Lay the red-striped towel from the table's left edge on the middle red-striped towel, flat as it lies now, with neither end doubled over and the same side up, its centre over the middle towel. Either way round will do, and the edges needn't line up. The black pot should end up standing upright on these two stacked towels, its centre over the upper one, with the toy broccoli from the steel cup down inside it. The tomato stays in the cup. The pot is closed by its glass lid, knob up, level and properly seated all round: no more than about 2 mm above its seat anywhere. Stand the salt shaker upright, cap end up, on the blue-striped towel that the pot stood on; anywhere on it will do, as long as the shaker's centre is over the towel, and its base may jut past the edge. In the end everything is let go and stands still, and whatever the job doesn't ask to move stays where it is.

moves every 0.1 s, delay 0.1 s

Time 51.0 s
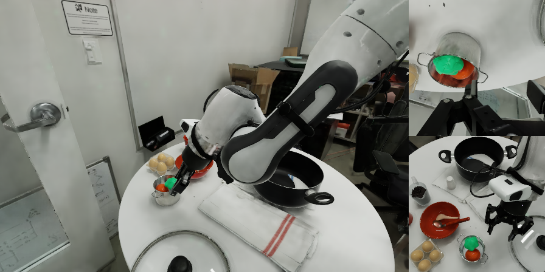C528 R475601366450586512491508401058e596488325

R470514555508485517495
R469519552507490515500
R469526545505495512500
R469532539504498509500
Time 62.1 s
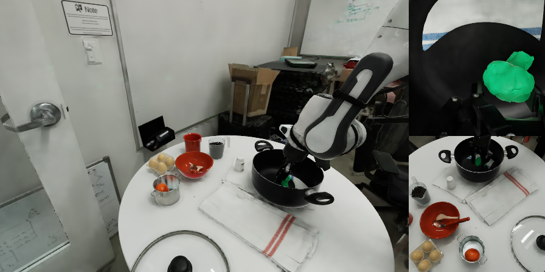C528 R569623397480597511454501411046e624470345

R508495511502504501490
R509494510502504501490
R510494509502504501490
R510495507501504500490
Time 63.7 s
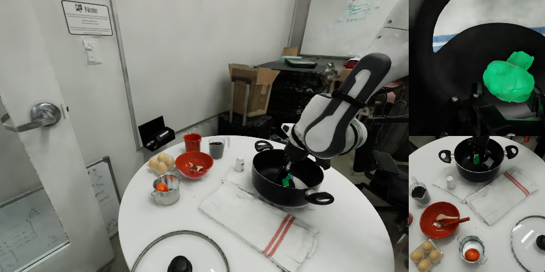C528 R571622400480597514451503413046e624470345

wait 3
R500501500500500500521
R500501501500500500521
R500501501500500500521
R500501500500500500514
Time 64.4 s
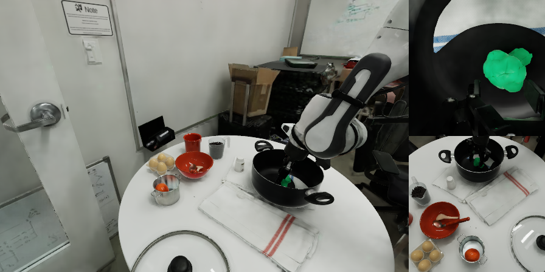C528 R571622400480597514451503413062e624470345

R500501500500500500505
hold
hold
hold
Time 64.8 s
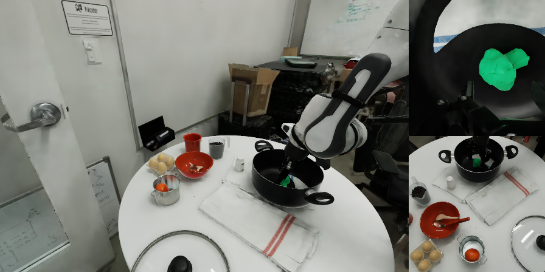C528 R571622400481597514451503413067e623468344

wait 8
R500486500499501499500
R500471500498503497500
R500450499497505494491
R499432496495507492491
R492427480494508490486
R487429465493509489493
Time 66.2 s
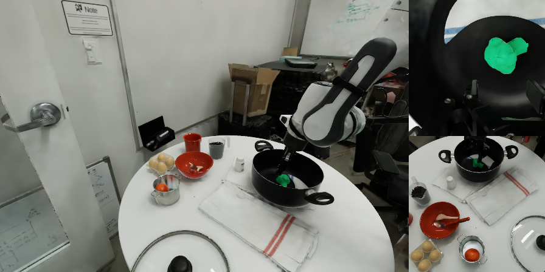C528 R570609402488598512447504415056e621461336

R481448447493509489490
R477467436494509490495
R479487438495508491492
R482500444496507491500
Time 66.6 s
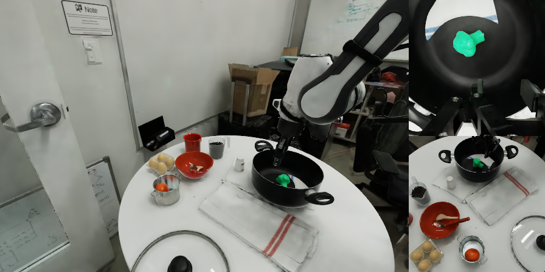C528 R560596385497600506441503419045e618451322

R488509459498505493500
R490514470499503495500
R496512485500502496500
R501509495500501497500
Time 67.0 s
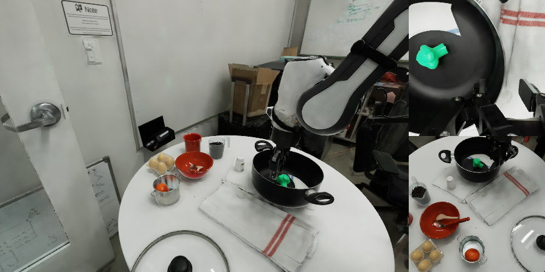C528 R555599372501600504439504421042e614451316

R503505502
R503502505
R502501505
R501501504
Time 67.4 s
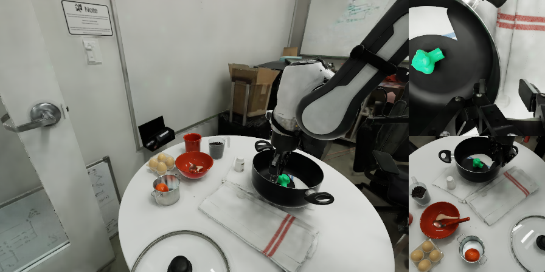C528 R556600372502600504438504421042e613451315

R500501503
R500501502
R500501502
R499501502
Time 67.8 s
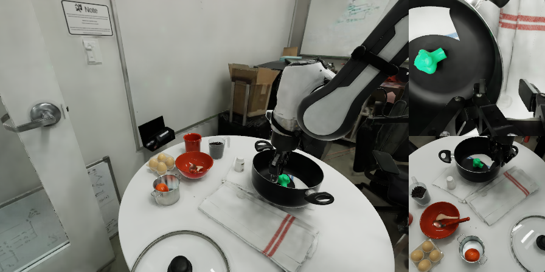C528 R556600373503600505438506422042e613451316

hold
hold
hold
hold
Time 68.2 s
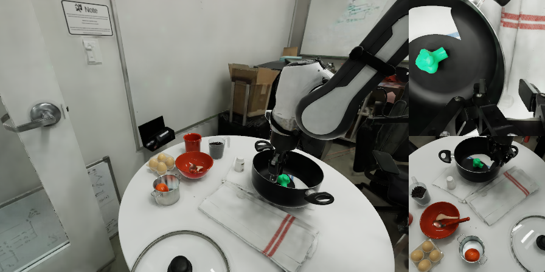C528 R556600374503600504438506422042e613452316

R500500498
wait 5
R499503499
R498505498
R497508498
R496510498
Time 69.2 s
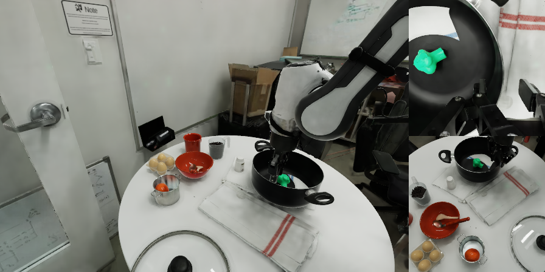C528 R556601372504600504438505421042e612452316

R494510500
R493511501
R493509502
R494509503
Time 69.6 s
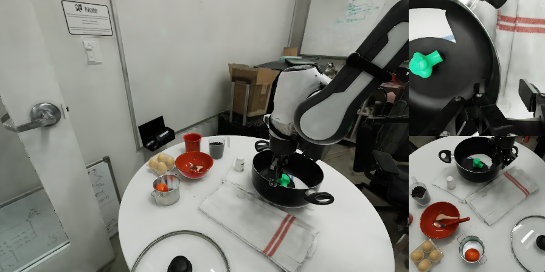C528 R555603371505600503438505421042e611454317

R494510503
R494511504
R494512504
R494512504
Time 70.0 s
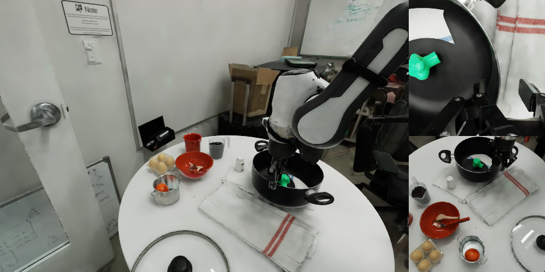C528 R555606371505600503439505421042e610455317

R494512504
R494511504
R494511504502501502500
R495511505502501502500
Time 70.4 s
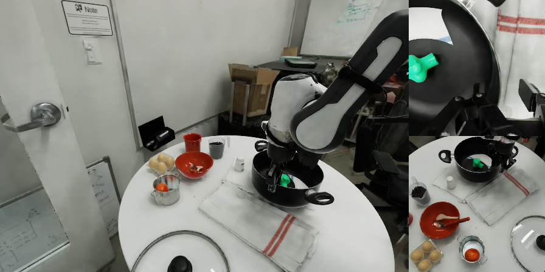C528 R555609371506600503439506421042e609457318

R495512505502501502500
R495512505502500503500
R495512504502500503500
R495512504
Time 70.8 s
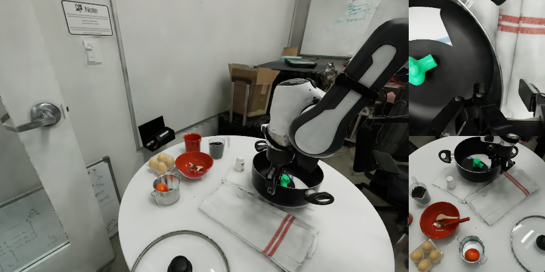C528 R555611371505600503438506422042e607459319

R495511504
R494508504
R494505505
R494503504
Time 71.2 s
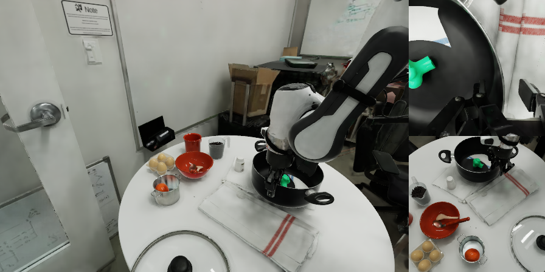C528 R555614371505600503438506421042e607460319

R495502504
R495502504
R495502504
R496502503
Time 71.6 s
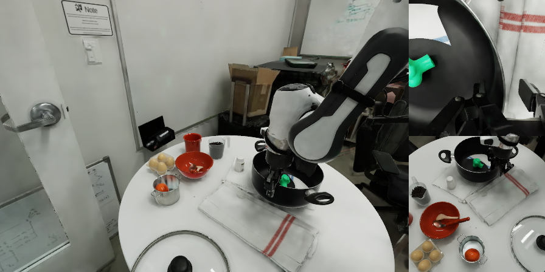C528 R555614372504600504438506421042e606461320

R497501501
hold
hold
hold
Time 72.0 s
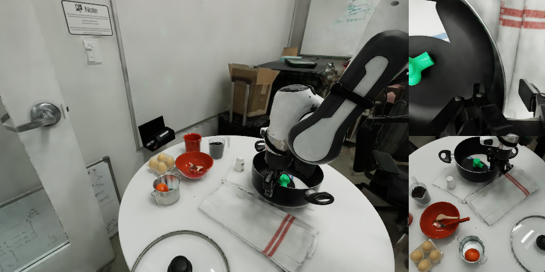C528 R554614373503600505438506422042e606461320

hold
hold
hold
R501500500500500499460
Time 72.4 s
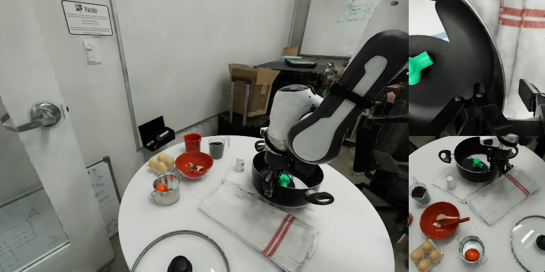C528 R554614373503600505438506422042e606461320

R501500500500500499460
R501500500500500499462
R501500500500500499472
R501500500500500499482
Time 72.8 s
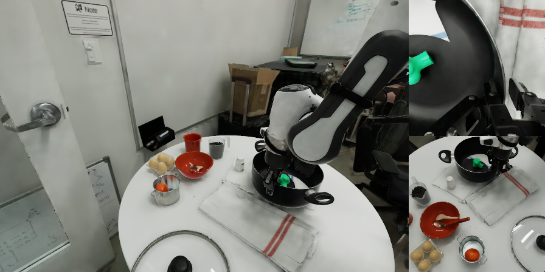C528 R554614373503600505438506422009e606461320

R501500499500500500491
R500499499500500500495
R500499499500500500495
R500499499500500500495
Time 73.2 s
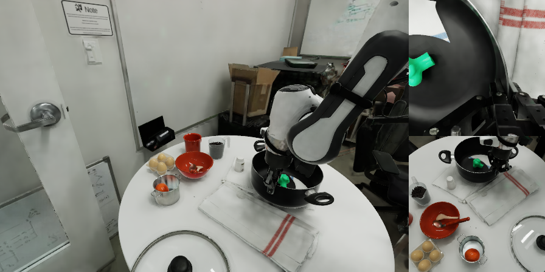C528 R554614372503600505438506422005e606461319

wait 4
R500488500
R500477500
R499466498
R498455498
R492450490
R488449482
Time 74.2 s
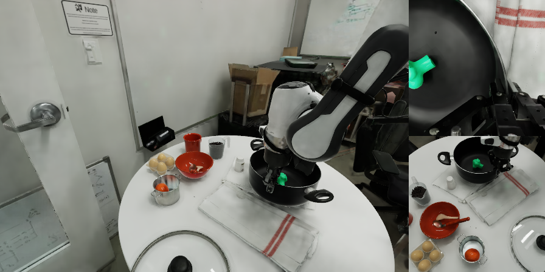C528 R552610371503600505439506421005e606459317

R483459472
R480469464
R485478470
R484483471
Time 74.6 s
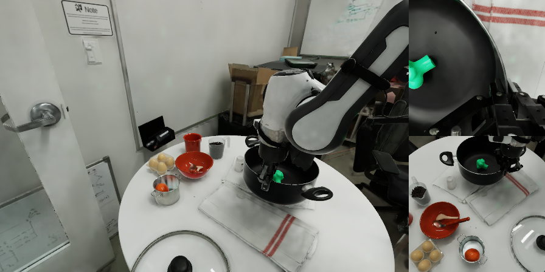C528 R544604362503600504440505420005e607455312

R483484472
R486484479
R482484478
R478485476
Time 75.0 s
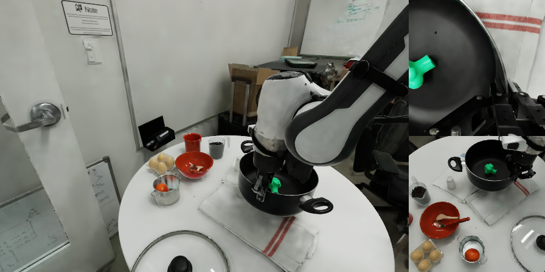C528 R538604352503600504440505420005e605455307

R480485482
R476486479
R474488477
R477490482
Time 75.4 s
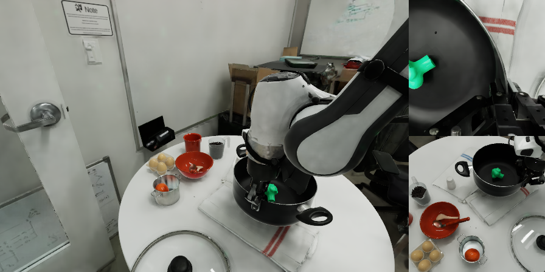C528 R532602343503600504439504421005e603455302

R474494480
R474497480
R478497486
R482502490
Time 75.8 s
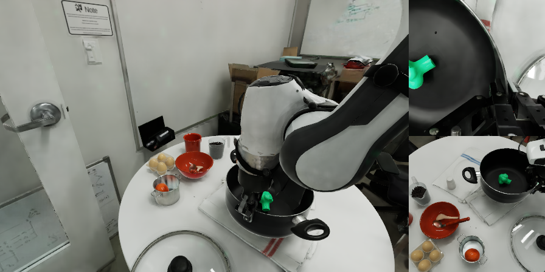C528 R525603334502600504439504421005e601457299

R485506495
R490504501
R492506504
R493505506
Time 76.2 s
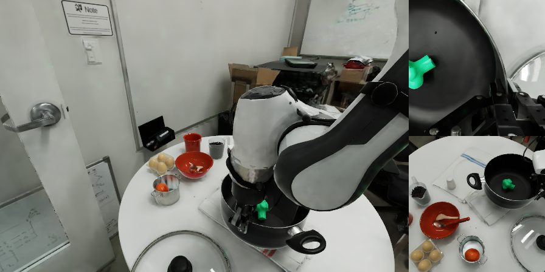C528 R523607330503600504440505421005e598461297

R493505506
R493501506
R493500506
R493500507
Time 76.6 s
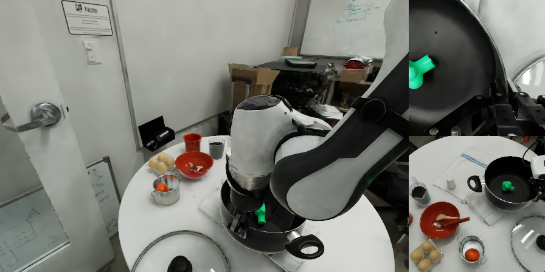C528 R523611330505600504440506420005e596463297

R493500507
R493501507
R494503507
R494502507
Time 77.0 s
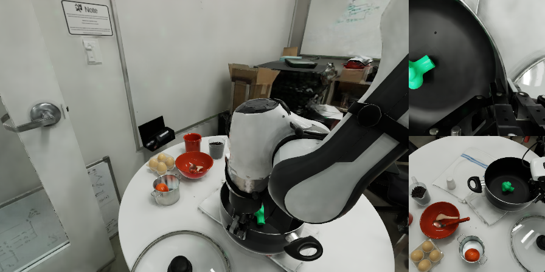C528 R522612330505600504439506421005e596464297

R494502507
R495501507
R495501507
R495501507
R495501507
R496501506
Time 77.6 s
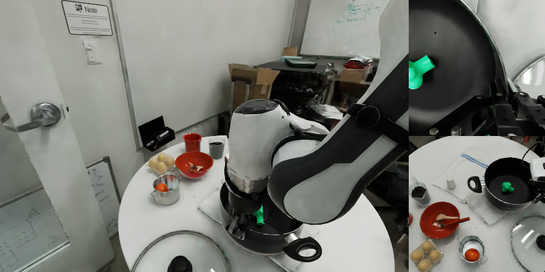C528 R522612331504600504438506421005e596464298

R497501505
R498501504
R499501503
R500501502
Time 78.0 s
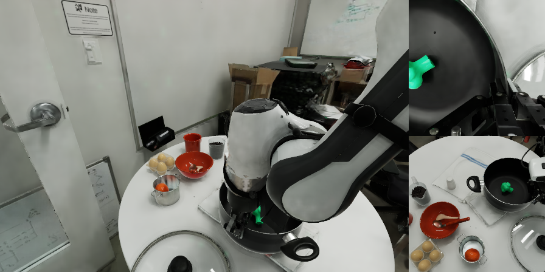C528 R521612332503600504437505422005e596465298

hold
hold
hold
R501501501500499499538
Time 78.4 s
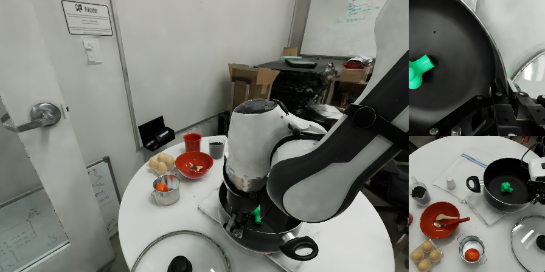C528 R521612332503600505438506422005e595465299

R501501501500500499538
R501500500500500499535
R502501498499500499526
R502500497499500499517
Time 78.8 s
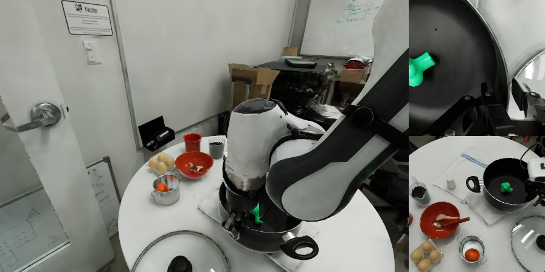C528 R521612333503600505438506422034e595465299

R502500497499500499508
R502499497
R502499497
R502499497
R502499497
R501499497
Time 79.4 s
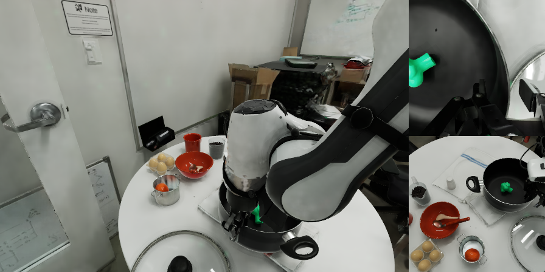C528 R521612333503600505438506422042e595465299

R501499497
R500499498
R500499498
hold
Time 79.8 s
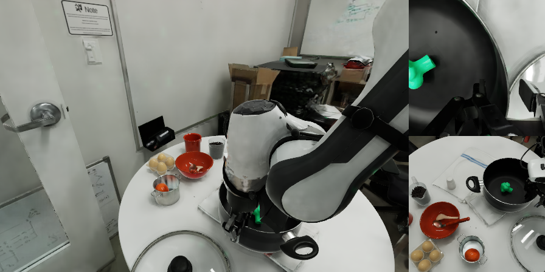C528 R521613332504600505438506422042e595465299

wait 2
R498483499
R496468498
R481457492499500501506
R469452487499500501506
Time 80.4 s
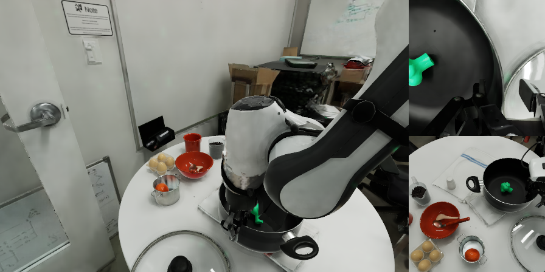C528 R519608331504600504438505422044e596464298

R454468480498500502512
R445488476498501502508
R440510475498502502513
R437526477498502502507
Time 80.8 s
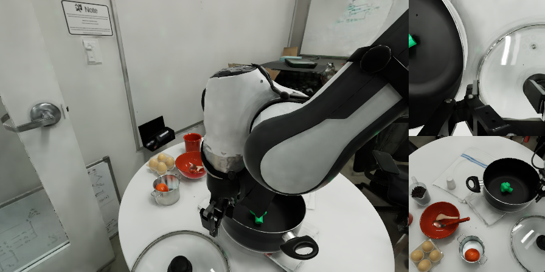C528 R505597324501600501439501420058e596464296

R442537483499502501509
R447542488
R456543493501503501500
R461541495501503501500
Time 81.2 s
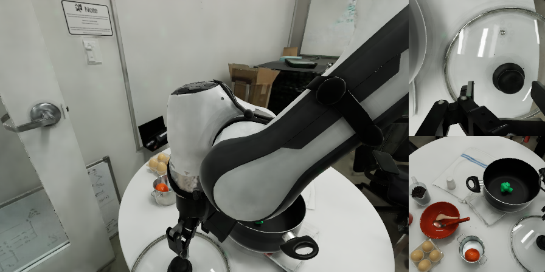C528 R491605317501600499440499420068e589476295

R473531499501503501500
R481520502501503501500
R488511504501503501500
R492505505501503500500
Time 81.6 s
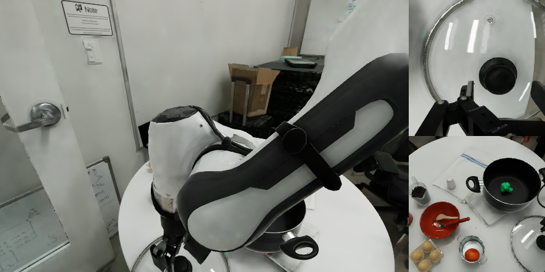C528 R485612316500600499440499420068e586485295

R495503505501503500500
R497504505501503500500
R498505505
R500505505
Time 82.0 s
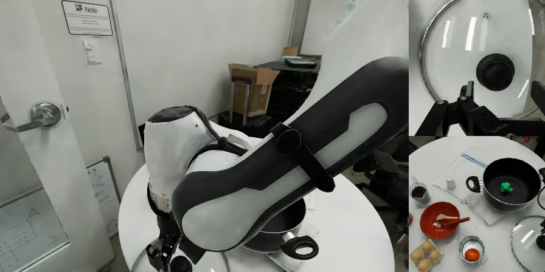C528 R484612316500600499438499421068e585487295

R500504504
R500501503
hold
hold
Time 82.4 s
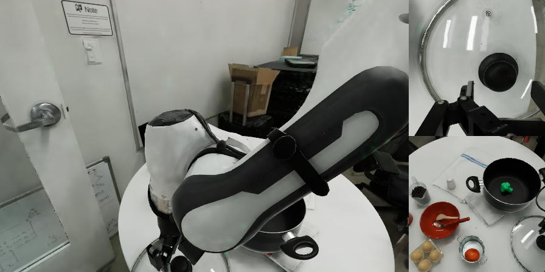C528 R484613317500600499438499422068e585488295

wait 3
R501502499
R500505499
R500508498
R499511497
R498512497
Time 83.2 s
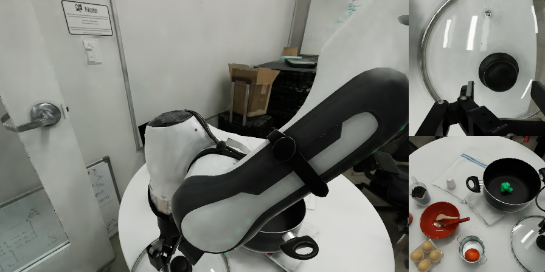C528 R484614317500600499438500422068e585489295

R496512496
R496510497
R496510497
R496511498
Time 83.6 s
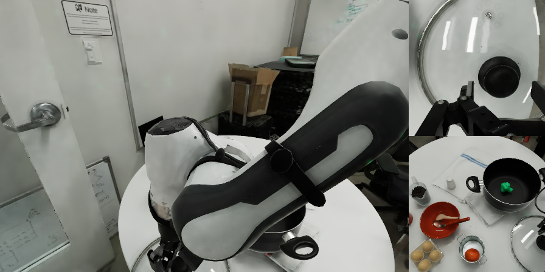C528 R485617316501600499438500422068e585491295

R496512498
R495512498
R495513498
R495513499
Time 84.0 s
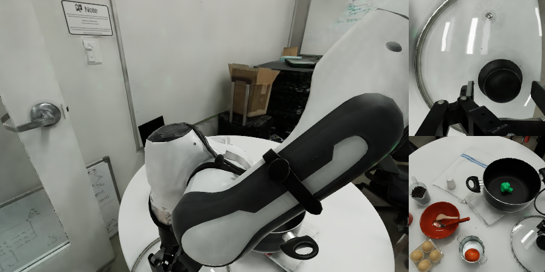C528 R485620316501600499438500422068e584493295

R495512499
R495509499
R495506499
R495503499
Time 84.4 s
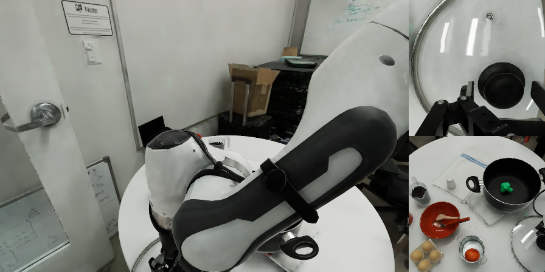C528 R485622316502600499438501422068e584495295

R495502499
R495502499
R495502499
R496503499
R497503499
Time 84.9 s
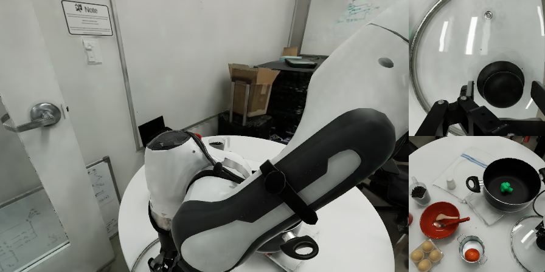C528 R484622316501600500438500422068e584496295

R498502499
hold
hold
hold
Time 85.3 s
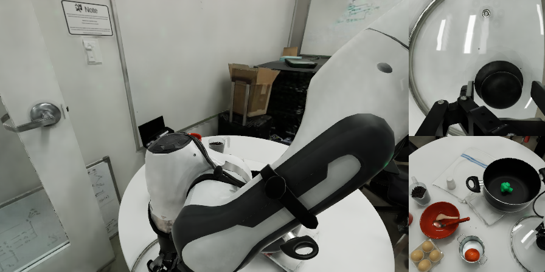C528 R483623316500600500438500422068e584496295

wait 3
R501500500500500500460
R501500500500500500460
R501500500500500500460
R501500500499500500460
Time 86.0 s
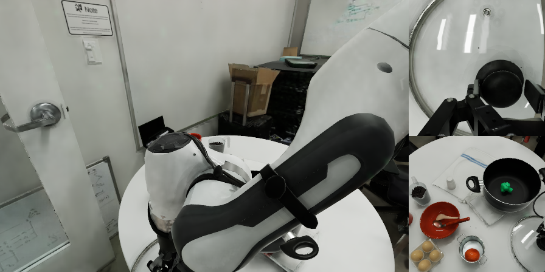C528 R483623316500600500438500422047e584496295

R501500499499500500460
R501500499499500500460
R501500499499500500460
hold
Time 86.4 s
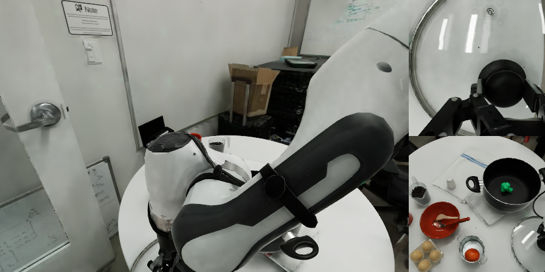C528 R483623316500600500438500422047e584496295

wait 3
R501486499
R501473499
R501452499
R502431500
R503415500
R507406499
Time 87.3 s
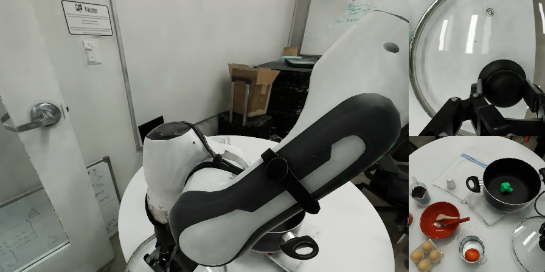C528 R481613316497600499437498422047e585490295

R516406501501499497490
R523410504501499497490
R540426514501499495490
R555440523500499494490
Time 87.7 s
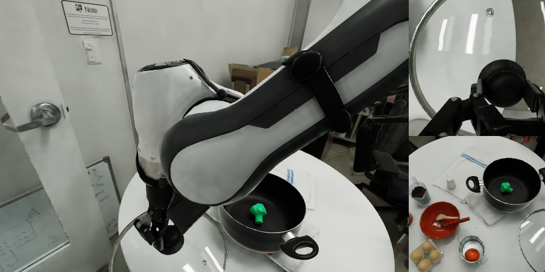C528 R481590317497600498437497422047e590475296

R568461533499499494490
R575475538499498494490
R577484539499498494490
R575487537499498496490
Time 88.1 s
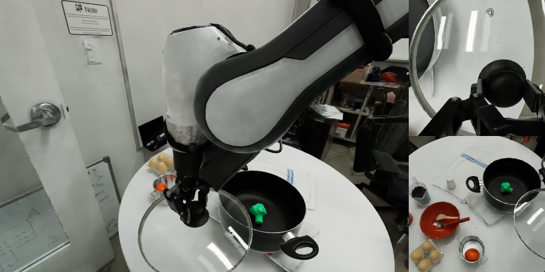C528 R499585327504600497437500423047e597463299

R572488535499498497490
R570486534499498497490
R569485534499499498490
R567485534499499498490
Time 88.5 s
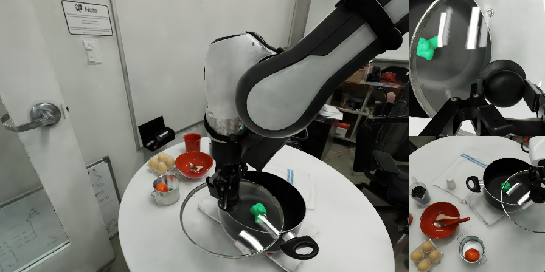C528 R518588338509599495437501422047e604455303

R564487534
R561490533499499499490
R554493530
R547495527
